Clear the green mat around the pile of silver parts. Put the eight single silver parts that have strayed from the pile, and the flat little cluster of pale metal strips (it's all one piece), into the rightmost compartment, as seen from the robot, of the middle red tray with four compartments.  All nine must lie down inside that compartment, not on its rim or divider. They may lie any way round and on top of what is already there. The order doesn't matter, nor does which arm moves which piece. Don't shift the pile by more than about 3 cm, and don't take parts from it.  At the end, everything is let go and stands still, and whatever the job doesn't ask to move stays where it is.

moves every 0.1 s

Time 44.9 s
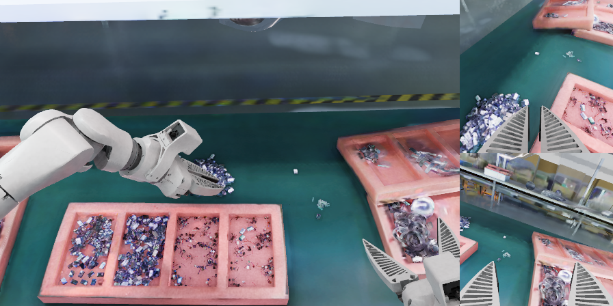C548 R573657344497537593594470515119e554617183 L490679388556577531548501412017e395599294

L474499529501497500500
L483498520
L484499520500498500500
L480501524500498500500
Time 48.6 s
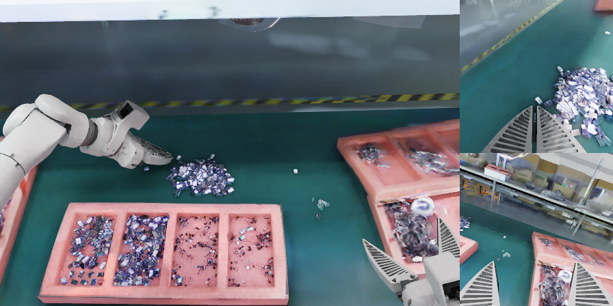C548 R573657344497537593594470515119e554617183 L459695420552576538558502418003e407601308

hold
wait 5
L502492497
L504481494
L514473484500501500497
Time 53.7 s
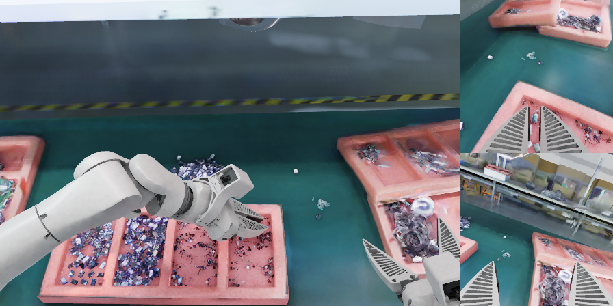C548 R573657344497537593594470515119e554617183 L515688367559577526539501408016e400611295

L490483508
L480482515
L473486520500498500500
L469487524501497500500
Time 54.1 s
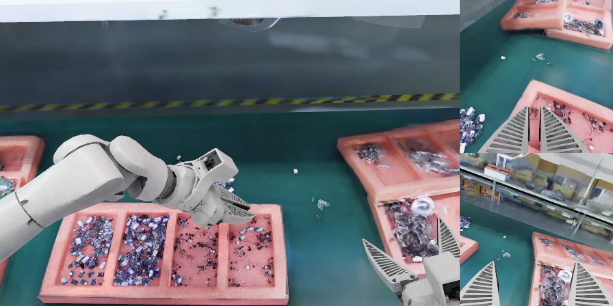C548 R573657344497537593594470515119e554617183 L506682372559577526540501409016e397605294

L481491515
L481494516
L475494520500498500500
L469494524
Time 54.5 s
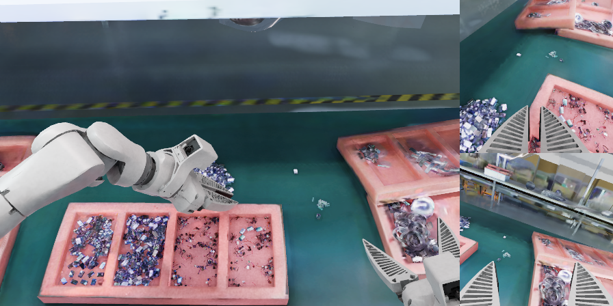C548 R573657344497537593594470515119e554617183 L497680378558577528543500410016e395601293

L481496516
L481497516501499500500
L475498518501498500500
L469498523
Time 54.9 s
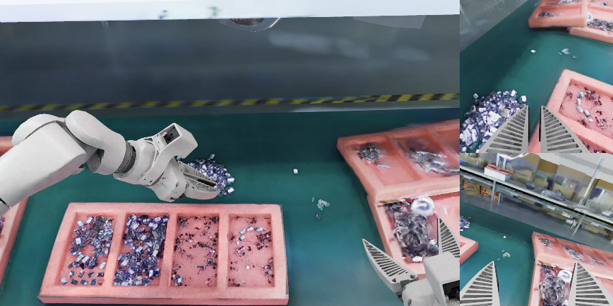C548 R573657344497537593594470515119e554617183 L488679385557577529544501410016e394598292

L481499514
L481498515500498500500
L475500519
L469500524500498500500
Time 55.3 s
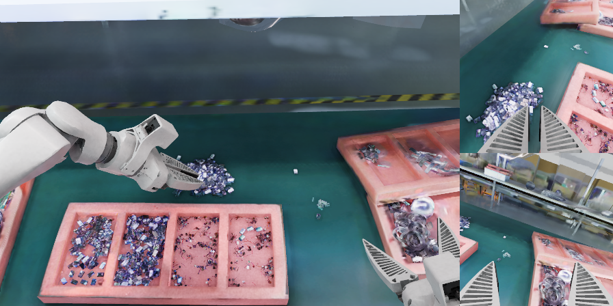C548 R573657344497537593594470515119e554617183 L478679391556577530546501411016e393596292

L482499515
L482500514
L476503518500499500500
L471502523
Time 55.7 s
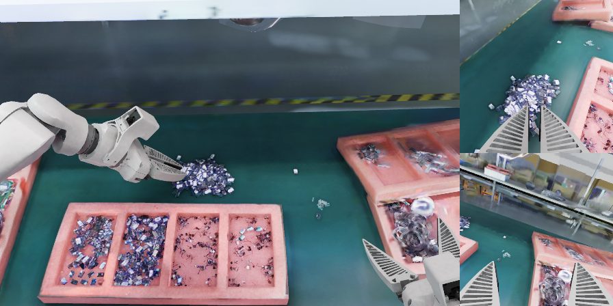C548 R573657344497537593594470515119e554617183 L468680398556577531548501412016e394595294

L483500514
L483501515501498500500
L477505518
L472508521500498500500
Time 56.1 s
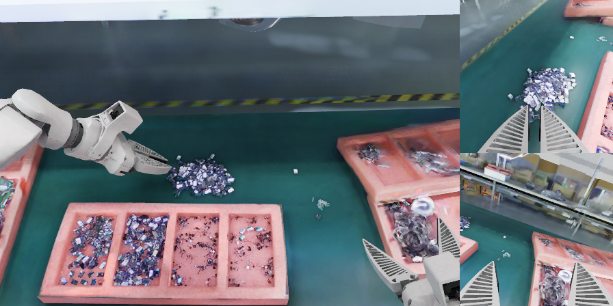C548 R573657344497537593594470515119e554617183 L459682404555577533550501414016e395595296

L484503514
L486505512
L483510513500500500500
L483510515
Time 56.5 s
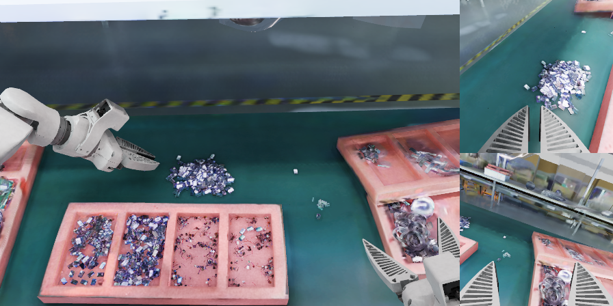C548 R573657344497537593594470515119e554617183 L451686410554577534552501414016e398596300

L488508512501499500500
L491505509
L493507506
L496508503
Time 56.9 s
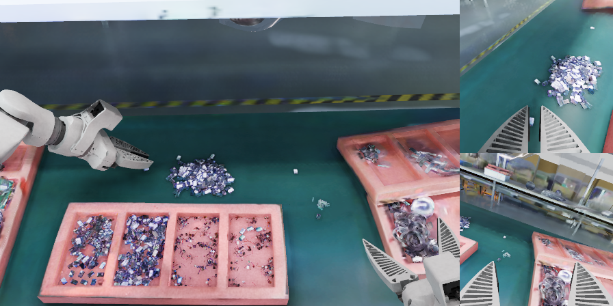C548 R573657344497537593594470515119e554617183 L447688413554577535553502415016e400596302

L498508502
L499507501
L500505501
L499505501
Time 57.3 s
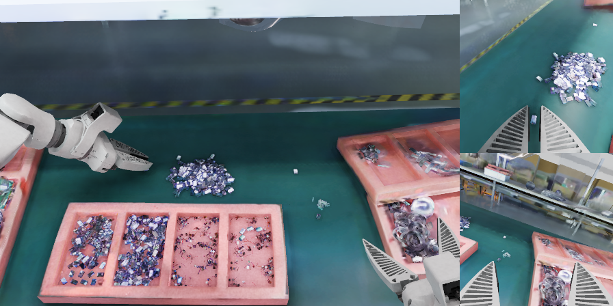C548 R573657344497537593594470515119e554617183 L446691414554577535553502415016e402597303

L499505501
L499504500
L500503500
L500502500
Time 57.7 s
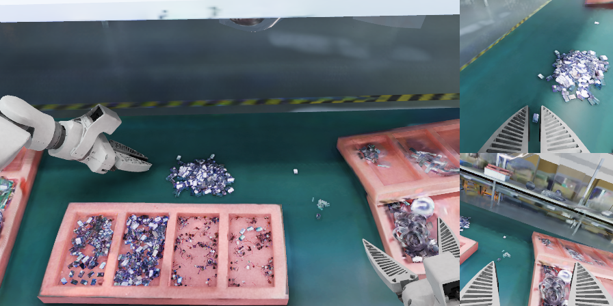C548 R573657344497537593594470515119e554617183 L445693414554577535553502415016e402598304

hold
hold
hold
L501503499
L501505499
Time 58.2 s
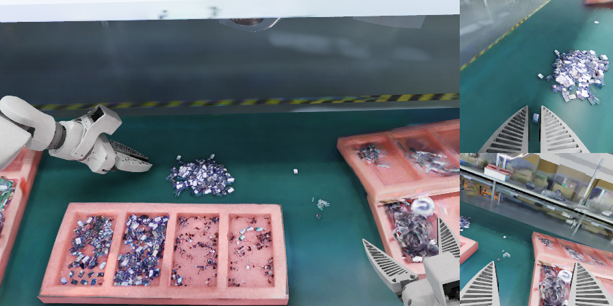C548 R573657344497537593594470515119e554617183 L446693414554576535552502415016e403598305

L501504499
L500505499
L499506499
L499506499499500500483
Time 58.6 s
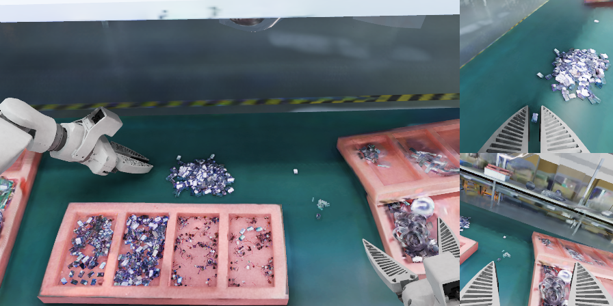C548 R573657344497537593594470515119e554617183 L446694414554576535552502415010e403599305

L500505499499500500483
L501502499
L501502499
L501502499
L501502499
L501502499
L501502499
L501502499
L501502499
L503492496
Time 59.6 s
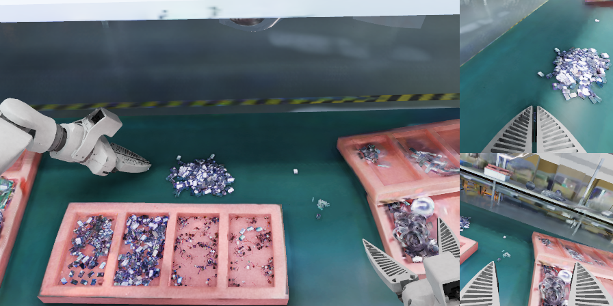C548 R573657344497537593594470515119e554617183 L446694414554577534552501415003e403598304

L506482494
L516474483
L526471472
L525482466
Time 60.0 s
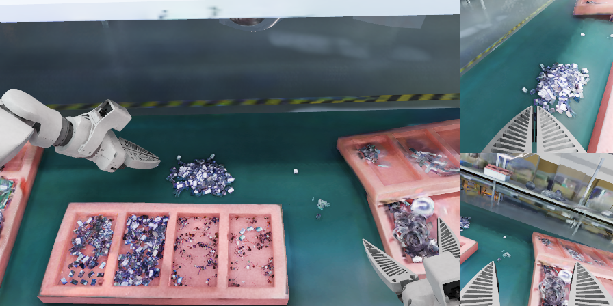C548 R573657344497537593594470515119e554617183 L455683407555576535552502415003e396596297

L522491469
L522494471
L513497481
L513499481
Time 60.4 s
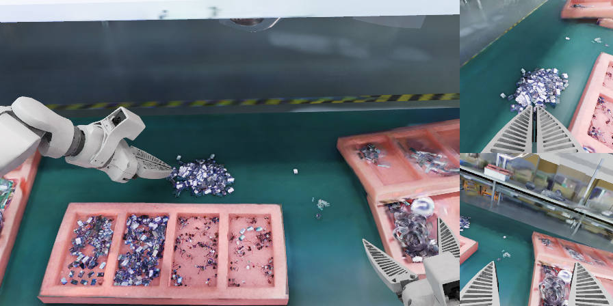C548 R573657344497537593594470515119e554617183 L463681398554577534552501415003e392595291

L519497478
L524497472
L514500481
L514501481
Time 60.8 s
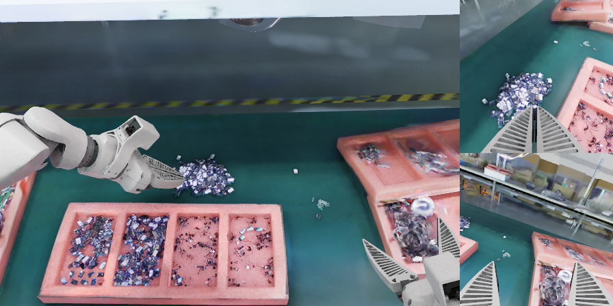C548 R573657344497537593594470515119e554617183 L471679390554577534552501415003e390595287

L520499477
L524500471e497509488
L514502481e498509492
L517508477
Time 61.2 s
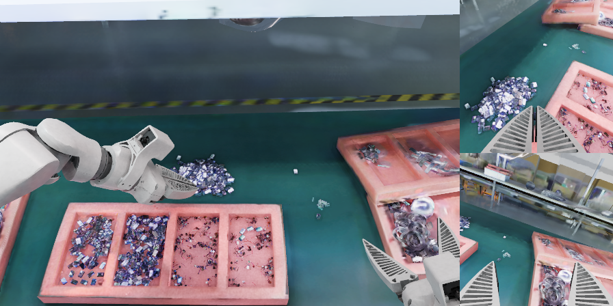C548 R573657344497537593594470515119e554617183 L479678383554577535552502415003e390597284

L522504475
L526503470
L516503480
L516505480
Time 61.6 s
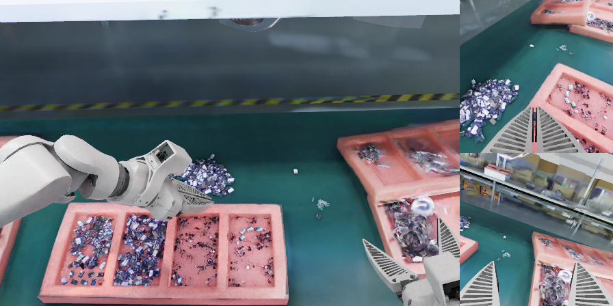C548 R573657344497537593594470515119e554617183 L487679374554577535552502415003e389599282

L521504477
L526506471
L516505481
L515507482
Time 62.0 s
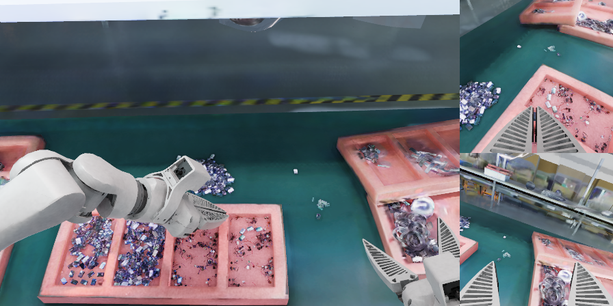C548 R573657344497537593594470515119e554617183 L495681367554577535552502415003e390603282

L517507481
L519508479
L515507483
L511505486
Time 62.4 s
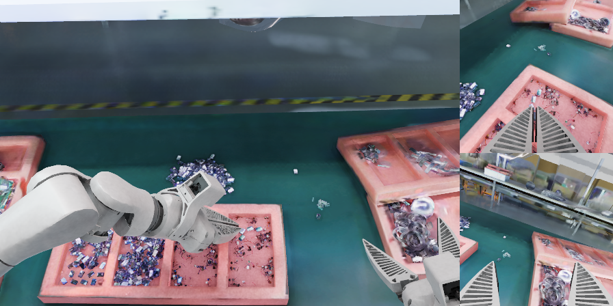C548 R573657344497537593594470515119e554617183 L502683361554577535552501415003e392607282

L508506490e500499500
L506508492e499497501
L503504498
L503503498
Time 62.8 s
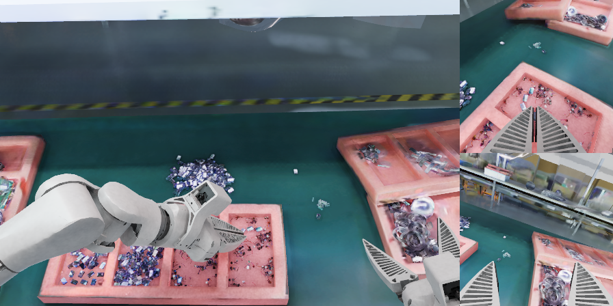C548 R573657344497537593594470515119e554617183 L504686358554577534552501415003e392607282

L503504497
L503504497
L503504497
L503504497
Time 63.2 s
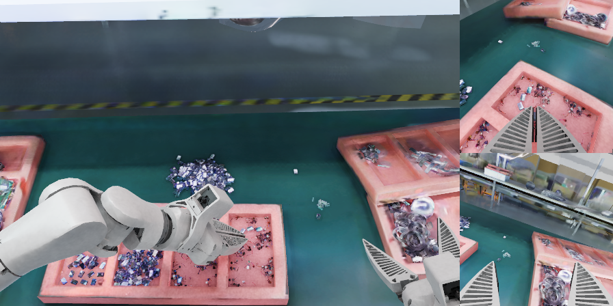C548 R573657344497537593594470515119e554617183 L505687357554577534552501415003e392608282

L503504497e499496501
L502502498500500500515e499494501
L500497502501499500515
L500498501501500500512
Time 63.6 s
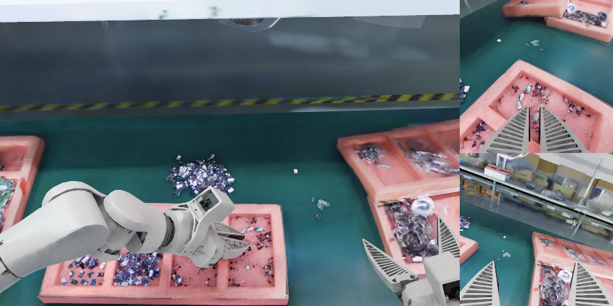C548 R573657344497537593594470515119e554617183 L505688357554577535553501415015e392607283

hold
hold
hold
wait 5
L497493506
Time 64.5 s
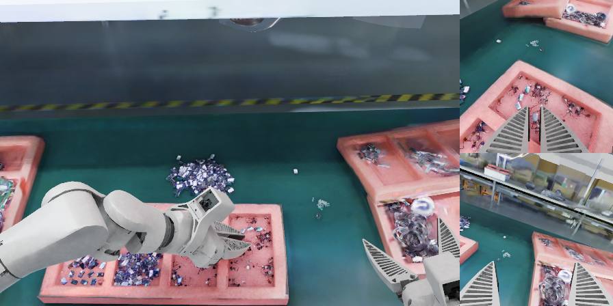C548 R573657344497537593594470515119e554617183 L505688357554577534552501415016e392607283

L493485513
L485485525500495500500
L481489531501490499500
L481492533501488499500
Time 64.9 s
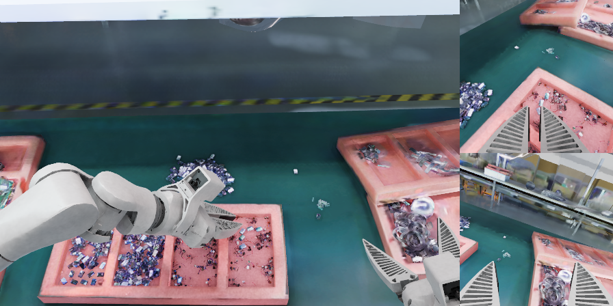C548 R573657344497537593594470515119e554617183 L500682366552576540559502419016e391605283

L488496520500492499500
L487498521500492499500
L483498528500490499500e501498503
L481498532501489499500e502499504
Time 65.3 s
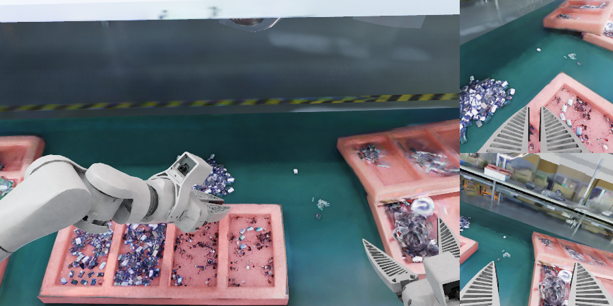C548 R573657344497537593594470515119e554617183 L494681376547575546569501428016e392606283

L487496524501492499500
L488497524501492499500
L484498530501490499500
L482498534501489499500
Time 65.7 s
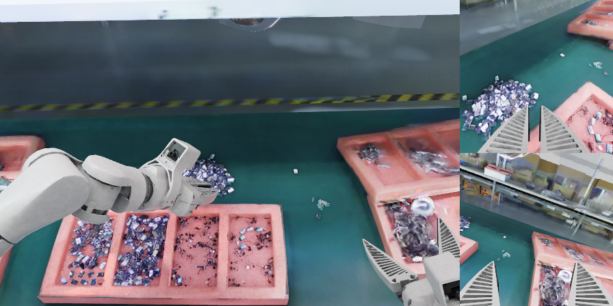C548 R573657344497537593594470515119e554617183 L487681387541574553578502437016e393607285

L489498523501492499500
L489499523501492498500
L485501529501490498500
L482502533501488499500
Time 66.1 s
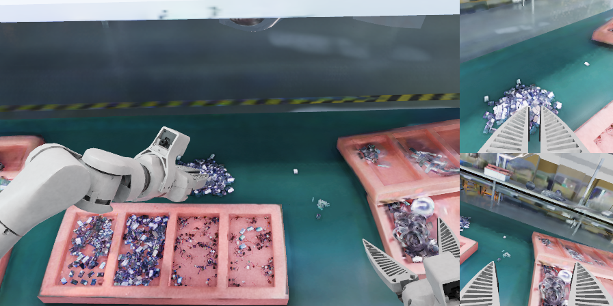C548 R573657344497537593594470515119e554617183 L480682397535572559585502448016e395610287

L489500522501492499500
L490500523501493499500
L484503529501490499500
L482504533501488499500
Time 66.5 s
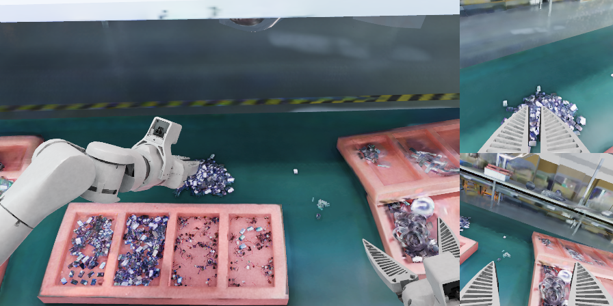C548 R573657344497537593594470515119e554617183 L474683408528571564591502459016e398613289

L489503522501492499500
L491506521501493499500
L487510524501492500500
L488510522501492499500
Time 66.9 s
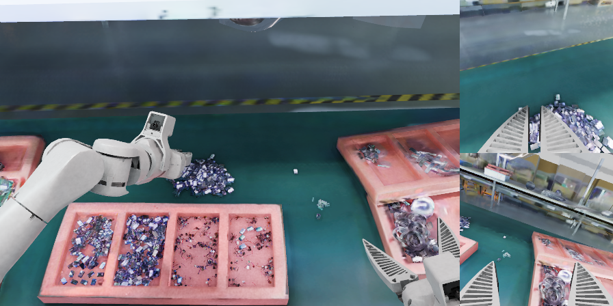C548 R573657344497537593594470515119e554617183 L469686416521570568595501469016e401616292

L491507518501493499500
L492506515501494500500
L496503508500497500500
L497505505
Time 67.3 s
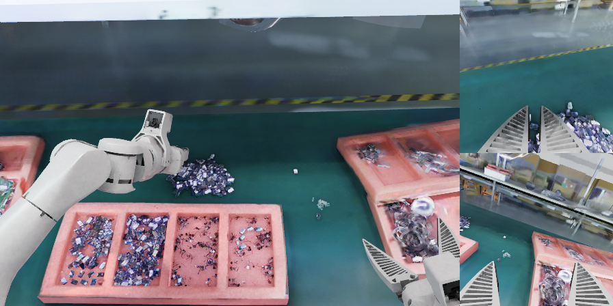C548 R573657344497537593594470515119e554617183 L467688421517569570597501475016e404617294

L497507505
L497507505
L498505504
L498505503
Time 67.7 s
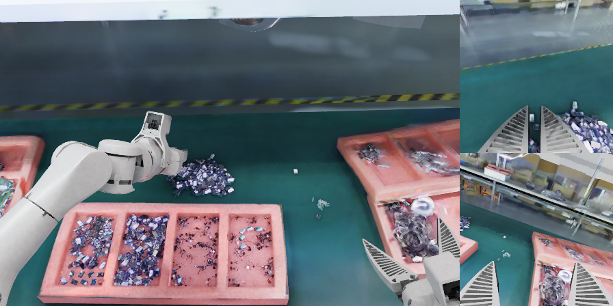C548 R573657344497537593594470515119e554617183 L466691422517570570597501475016e404618295

L499504503
L498504503
L498504503
L499504503
